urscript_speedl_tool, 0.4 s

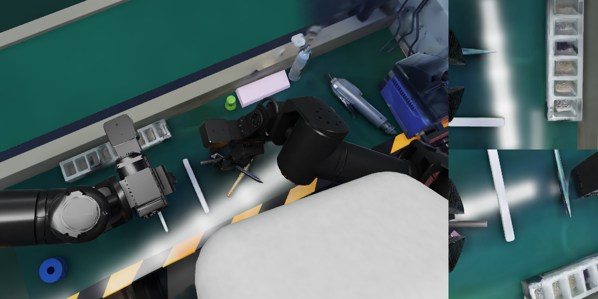R -24 801 167, -49 87 -11, -23 0 97, 24. L -149 753 97, -7 98 16, 91 0 42, 23. Camera 846, 0 97 23, 100 0 0

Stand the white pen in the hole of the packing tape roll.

speedl(in_tool([-0.001, 0.001, 0.021, 0.00, 0.00, 0.00]), a=5) # right
rq_move(255) # right
speedl(in_tool([0.000, 0.000, 0.000, 0.00, 0.00, 0.00]), a=5) # left
rq_move(189) # left
